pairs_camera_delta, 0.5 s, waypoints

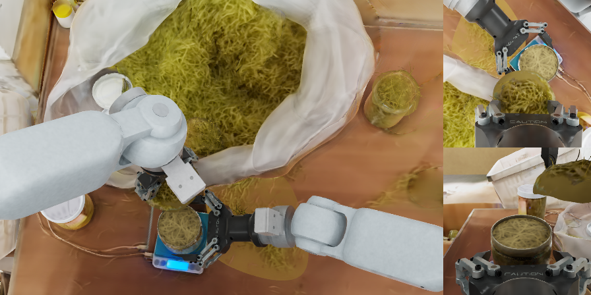R -92 159 1175, -89 7 44, 7 -95 29, 101. L -94 63 1088, 0 29 96, -78 60 -18, 73. Camera 1250, 0 -29 -96

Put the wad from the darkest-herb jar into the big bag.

R: position x=+77 y=-11 z=-37 rotation rx=+0.3 ry=-1.9 rz=+0.3 grip=+1 | L: position x=-27 y=-101 z=+88 rotation rx=+0.1 ry=-5.2 rz=-17.3 grip=-1
